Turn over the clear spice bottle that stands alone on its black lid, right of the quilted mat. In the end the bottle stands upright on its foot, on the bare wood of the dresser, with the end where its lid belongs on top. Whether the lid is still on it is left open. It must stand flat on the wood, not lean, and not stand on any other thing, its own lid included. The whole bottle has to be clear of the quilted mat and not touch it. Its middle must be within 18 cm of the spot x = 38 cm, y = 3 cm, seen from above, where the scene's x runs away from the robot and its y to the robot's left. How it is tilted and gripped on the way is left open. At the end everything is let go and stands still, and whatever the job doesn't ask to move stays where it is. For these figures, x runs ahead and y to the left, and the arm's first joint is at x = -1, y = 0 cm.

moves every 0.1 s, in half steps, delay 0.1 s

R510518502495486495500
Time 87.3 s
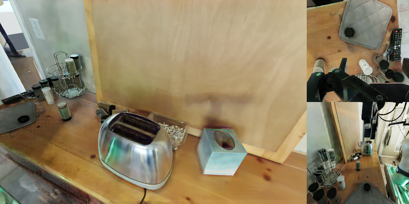C535 R352553392480597511421477557087e349496266

R523534505489472492500
R532550509484458488500
R534556511480452487500
R535554515478450487500
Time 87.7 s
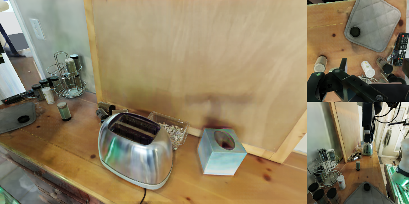C535 R355558392483598505414483548087e350494270

R535548517478448485500
R533544517478448485500
R531542516478448487500
R530540514478448487500
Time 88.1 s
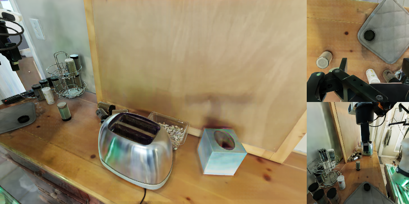C535 R361567393491599492404493527087e353490280

R530538514480448485500
R530538514480448485500
R528536514480448485500
R528536514480450485500
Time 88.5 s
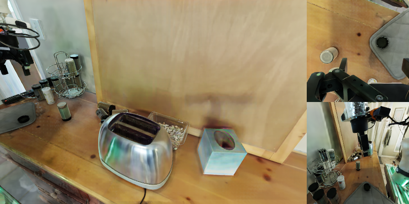C535 R366575394502598482400502502087e356488289

R529536516480450485500
R527534516480450485500
R527534518480448485500
R525534518480448485500
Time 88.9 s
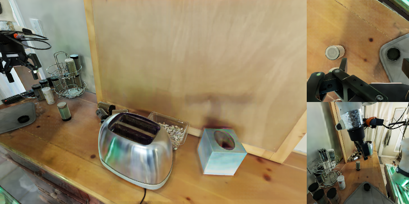C535 R370582395515595474403509477087e358487296

R525534520480448487500
R525534520482450487500
R526534522482450487500
R524534523482450487500
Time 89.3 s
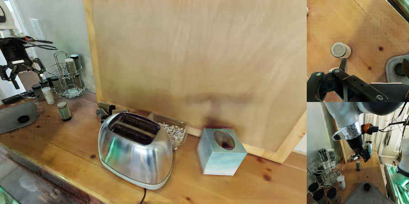C535 R374588396529591469413512452087e359487303

R523536521482448487500
R521536519484448486500
R521538517484448486500
R520536513484448486500
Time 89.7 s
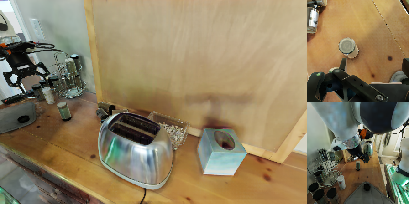C535 R377593397541586469426512434087e359487308

R520534513484448486500
R520534511484448486500
R518532511484450486500
R513522508488464490500
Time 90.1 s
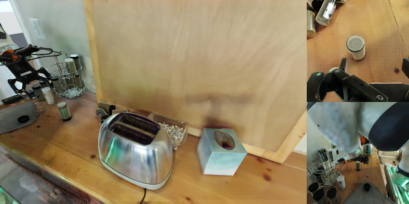C535 R381599399556579474449509415087e359488312

R509520509489466492500
R510516511491468491500
R510516511491468491500
R507512507493476495500
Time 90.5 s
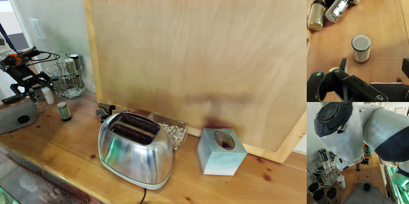C535 R382603400564574479464505407087e359488314

R505512507493476495500
R507510509493474493500
R507512509493470493500
R505512507493472493500
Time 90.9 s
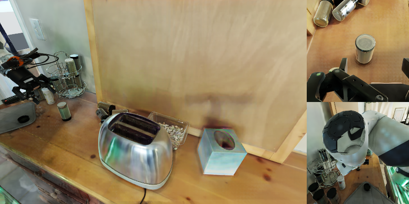C535 R384605400568571484475502403087e359488314

R503508506495480497500
R501502504498488498500
R501498506500494500500
R499496506
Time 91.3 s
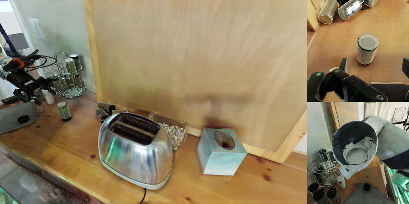C535 R384606400571569487483499402087e358488315

R499496506
R501496504
R500496502
hold
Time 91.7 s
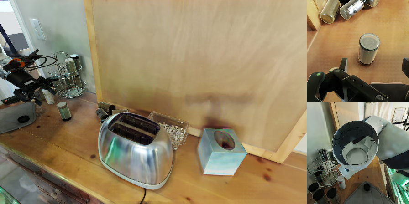C535 R384606401571569488484500401087e358488314

hold
hold
hold
hold
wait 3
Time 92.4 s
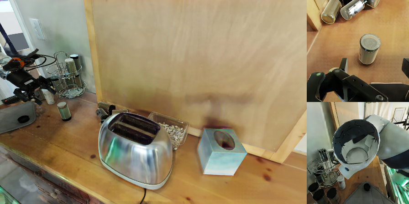C535 R384606401571569489484500401087e358488314

hold
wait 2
R518524499
R536546497
R548560495
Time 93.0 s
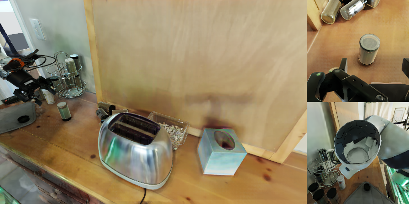C535 R384606401571569489485500401087e358488314

R552568494
R546564497
R538558500
R531548501
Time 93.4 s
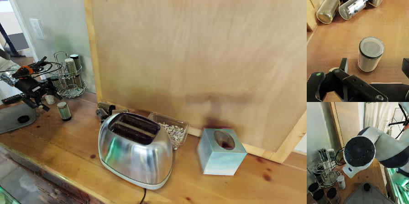C535 R391614399571569490487499401087e360489317

R525540502
R521534503
R519530503
R517528504
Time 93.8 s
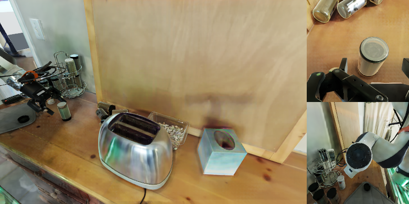C535 R394618399571569489487499401087e361489320

R517528504
R519528503
R517526504
R513522504
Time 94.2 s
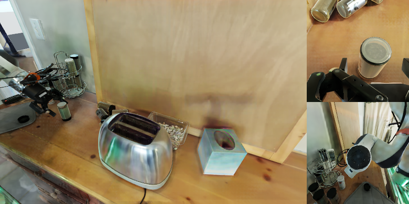C535 R396620399571569490487499401087e362490321

R511518504
R509516505
R507514505
R507512505
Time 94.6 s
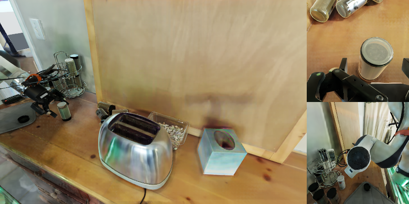C535 R397622398571569489486499401087e363490322

R503508506
R501504506
R499500506
R499498504
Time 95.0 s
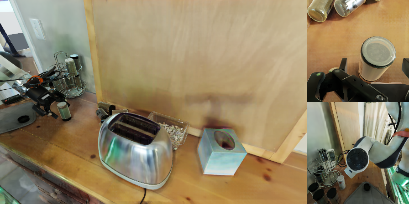C535 R398623399571570489484500401087e363491324

hold
hold
hold
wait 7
R500498498500498498460
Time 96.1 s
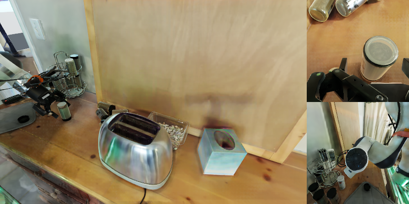C535 R397623399571570489484500401087e363491324

R500498498500498498460
R502498498500500498460
R501498496498500500460
R501498496500500500460
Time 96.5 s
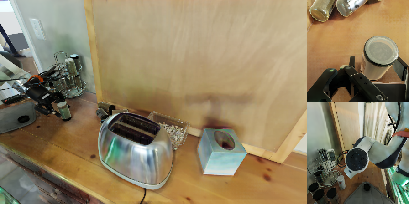C535 R397623399571569489485500401059e363491324

R500500498500500500460
R500500498500500500460
R500500498500500500460
R500500498500500500460
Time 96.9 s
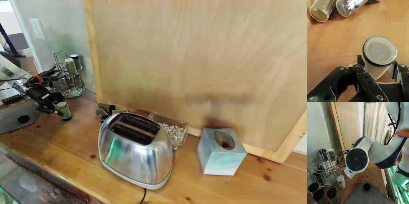C535 R397623399571569489485500401042e363491324

R500500498500500500460
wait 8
R500486498501502508490
R500470498503504518490
R497462496505506532490
R498458498509508545490
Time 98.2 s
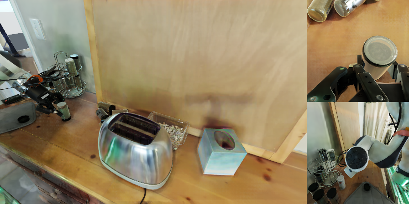C535 R397623398570570488484500401042e363490323

R499462496512508551490
R499468494514508554490
R497478490516506554490
R492486489516506554490
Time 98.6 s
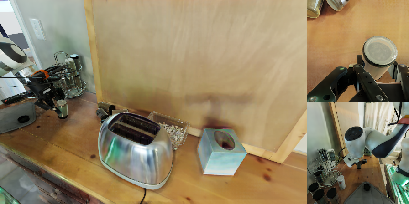C535 R397618397549586487477498403042e363488311

R492490489518506554490
R492492489518506552490
R494494489520508552490
R494494489522508551490
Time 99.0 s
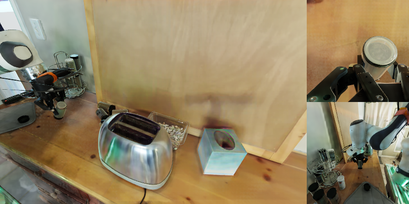C535 R396618393524597490473497404042e363487303

R493496491522508551490
R491496491524506551490
R489496494526506549490
R489498496526508549490
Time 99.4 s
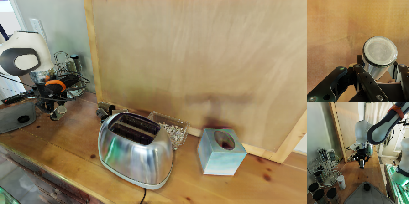C535 R395619389497600497468496405042e365487297

R491498497526508549490
R491500497526508549490
R494500499526508549490
R494502499526508549490
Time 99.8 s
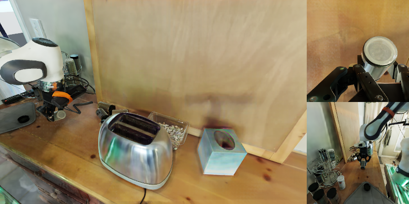C535 R393620386472596508463497407042e368487295

R496504503525508547490
R501508506525508547490
R506514511522508541490
R510518515522508537490
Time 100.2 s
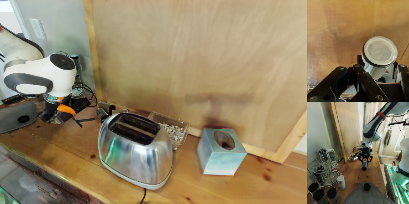C535 R390621384450584521459498409042e372487295

R515522520516506526490
R520524523513502516490
R522522525510500511490
R522520525507500505490
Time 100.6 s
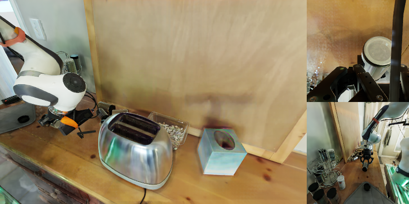C535 R389623383440574529456498410042e375488301

R522520525
R522518523
R521514521
R521512521
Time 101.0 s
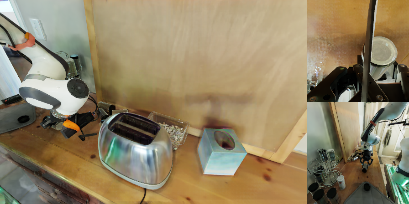C535 R389627383438572529456498410042e376488307

R521506521
R521504521
R521500521
R521500521
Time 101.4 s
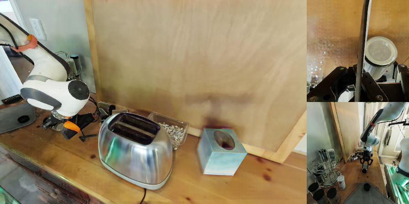C535 R389628383437572529456498410042e376488309

R521498521
R521500521
R519500517
R512502510
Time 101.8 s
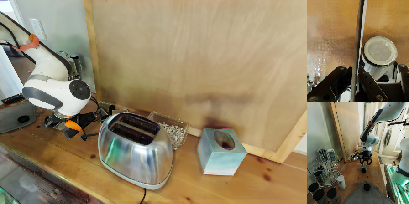C535 R391628385438572531455500410042e377488310

R507502505
hold
hold
hold
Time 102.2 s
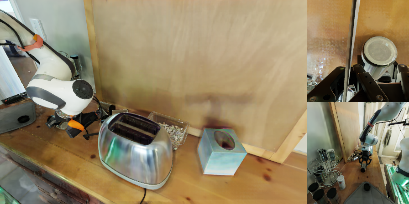C535 R392628386438572531456500410042e377489312

R498498498
R498498498
R498498498
R498498498
R498498498
R498498498
R498498498
R498498498500500500533
R498498498500500500533
R498498498500500500533
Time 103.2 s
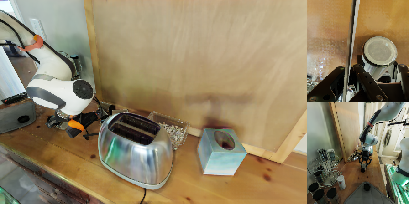C535 R392628386438572531456500410046e377489312

R498498498500500500525
R498498498500500500516
R498498498500500500507
hold
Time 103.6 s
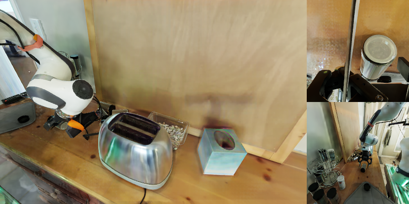C535 R392628386438572531456500410075e377489312

hold
hold
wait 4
R502500500492500485500
R504498497483500470500
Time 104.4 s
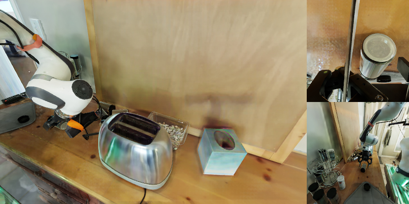C535 R392628386438572531456500410075e377489311

R502494500477500457500
R496488503476500451500
R494484503478502449500
R498486500480502446500
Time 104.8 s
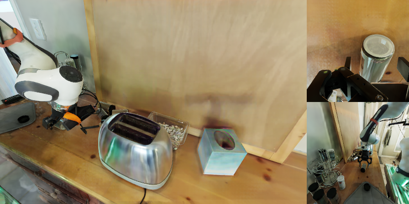C535 R393628385453586520457498410075e374488305

R500490500480502446500
R504492497478502447500
R508494497478504449500
R512496496478504449500
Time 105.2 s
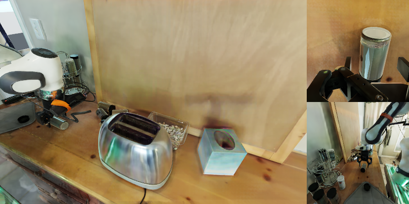C535 R392627386478597509457498410075e369487298

R514498496478504449500
R514500498478502447500
R512502498478502449500
R510502499476502449500
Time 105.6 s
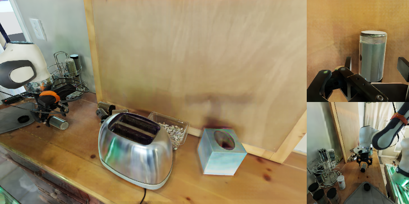C535 R393626385505600498457500410075e364487297

R512500502474504449500
R513502506472504450500
R512504512472504450500
R510508515472504450500
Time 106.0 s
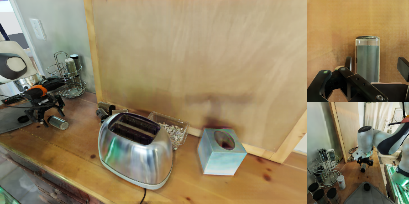C535 R394625383528595488457501410075e361487300

R509512517472502450500
R505514519472502452500
R501522520478502461500
R495528523481502470500
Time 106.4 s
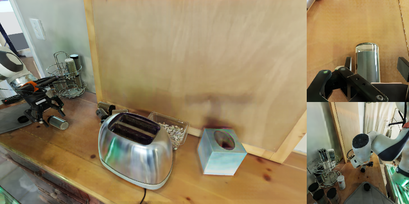C535 R396624382553581475456501410075e361488311

R495528521487502482500
R495528519490502487500
R496526517495500491500
R496520515495500493500
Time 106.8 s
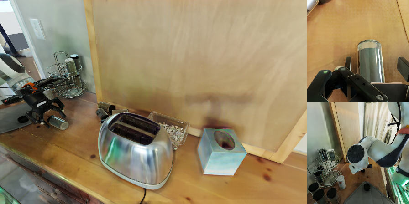C535 R396627383560574470456500410075e363490321

R494514513497500494500
R492510511
R492508511
R492506511
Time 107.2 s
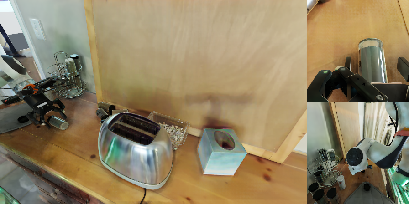C535 R396628383561573469455500411075e364490323

R494508511
R494508511
R495508507
R499506504
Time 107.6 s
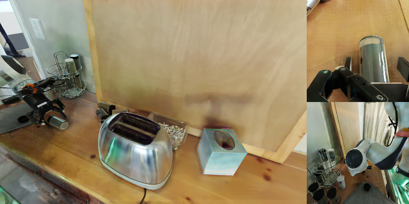C535 R396628384562572469456500410075e364491325

hold
hold
hold
R502496498
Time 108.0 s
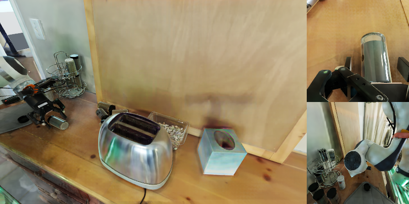C535 R395629385563571469455500410075e365491327

R502496498
R502496498
R502496498
R502496498
R502496498
R502496498
R502496498500500500460
R502498498500500500460
R501498496500500502460
R499500496500500502460
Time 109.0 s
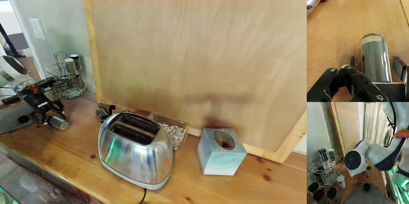C535 R396629385563571469455500410057e364491326

R499500496498500502460
R499502496498500502460
R500502498498500502460
R500502498498500502460
